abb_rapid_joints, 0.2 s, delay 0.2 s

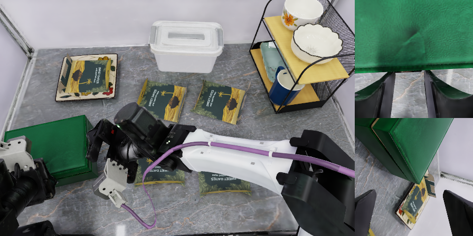R joints 60 110 74 -1 -24 -97, 234 185 147, 0 84 -54, 18 53 83, 84. L joints 13 19 21 -47 0 0, 155 342 87, 67 15 -72, 23 -97 1, 34. Camera -2 -8 707, 49 1 -87, 0 -100 -1
T_ROB_R: MoveAbsJ [60.1,110.2,74.4,-1.2,-24.5,-97.2], vmax, fine, tool0;
T_ROB_R: g_MoveTo 84.0;
T_ROB_L: MoveAbsJ [13.3,19.2,20.6,-47.2,0.3,-0.4], vmax, fine, tool0;
T_ROB_L: g_MoveTo 33.9;

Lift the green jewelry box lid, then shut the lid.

T_ROB_R: g_MoveTo 84.7;
T_ROB_L: MoveAbsJ [12.7,9.9,14.5,-43.3,-0.9,-0.5], vmax, fine, tool0;
T_ROB_L: g_MoveTo 0.0;
